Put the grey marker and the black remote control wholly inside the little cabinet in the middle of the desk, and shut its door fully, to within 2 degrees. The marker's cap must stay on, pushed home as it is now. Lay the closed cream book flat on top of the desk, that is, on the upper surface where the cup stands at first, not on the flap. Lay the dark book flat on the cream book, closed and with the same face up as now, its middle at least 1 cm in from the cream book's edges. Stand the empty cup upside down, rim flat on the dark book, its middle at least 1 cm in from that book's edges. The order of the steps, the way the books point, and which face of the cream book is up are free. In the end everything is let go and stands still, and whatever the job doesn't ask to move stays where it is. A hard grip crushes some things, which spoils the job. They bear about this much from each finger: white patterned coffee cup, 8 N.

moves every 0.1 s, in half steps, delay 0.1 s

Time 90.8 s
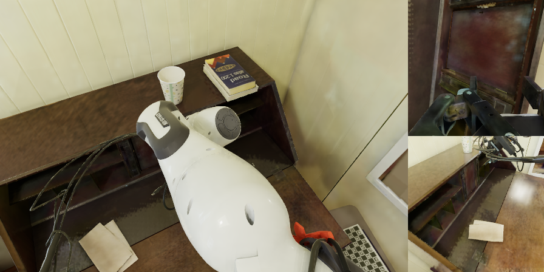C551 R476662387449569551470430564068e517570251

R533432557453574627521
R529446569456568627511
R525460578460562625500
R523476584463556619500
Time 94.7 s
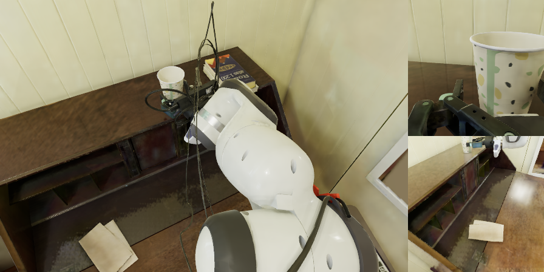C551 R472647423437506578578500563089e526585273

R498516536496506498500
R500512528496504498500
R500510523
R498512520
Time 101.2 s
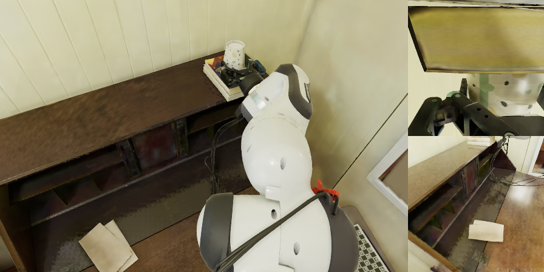C551 R525632446458492591409501458078e527595282

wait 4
R500500496500500500511
R500500496500500500511
R500500496500500500509
hold
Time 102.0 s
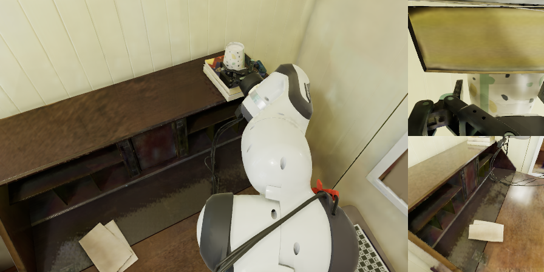C551 R525632446458493591409500458089e527595281

R505496485
R511492475
R524480442
R535468413
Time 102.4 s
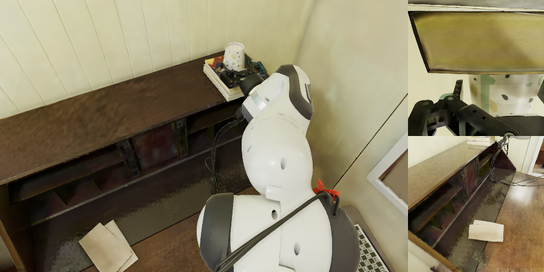C551 R526633445458493591409500458089e527592279

R550450379
R558438353
R551432353
R540432359
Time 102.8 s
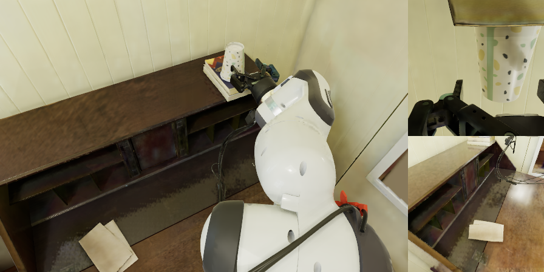C551 R536625430460491591408499460089e528583270

R513456395
R493478432498494497500
R482496462496492498500
R479506480496492498500
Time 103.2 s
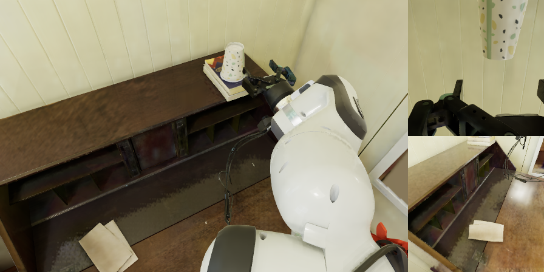C551 R540618419462491592408500461089e528575259

R482508489498492497500
R484504493499492498500
R488500495
R494496497
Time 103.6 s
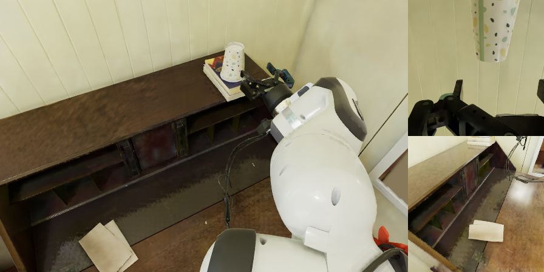C551 R538620418459492591409501459089e528574258

R499496498
R500496500
R502496499
hold
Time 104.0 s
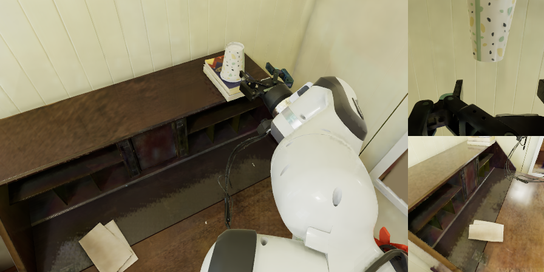C551 R538619417458492590409501458089e528574258

hold
hold
hold
hold
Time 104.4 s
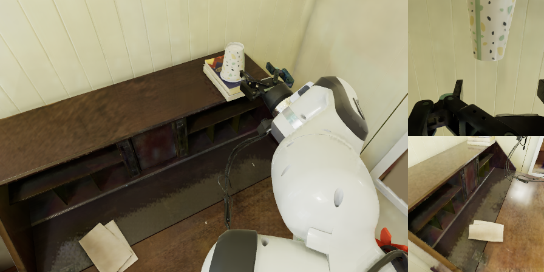C551 R538619417458492590409500458089e528574258

hold
hold
hold
hold
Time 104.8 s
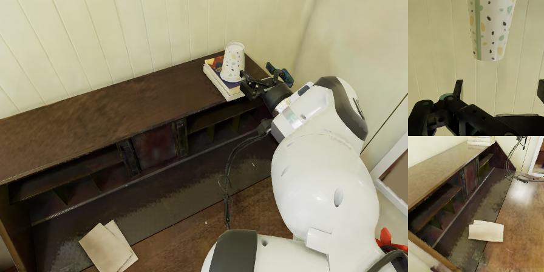C551 R538619417458492590409500458089e528574258

hold
hold
hold
hold
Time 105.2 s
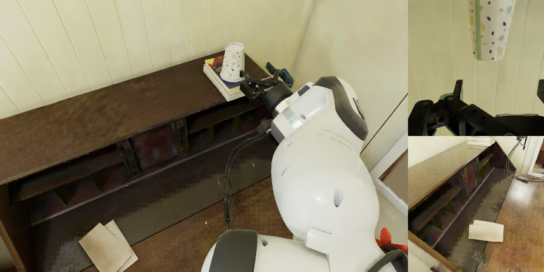C551 R538619417458492590409500458089e528574258

hold
hold
hold
hold
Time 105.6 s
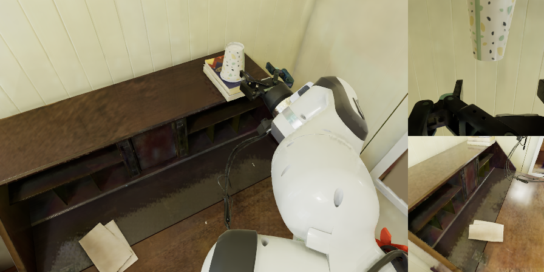C551 R538619417458492590409500458089e528574258

done
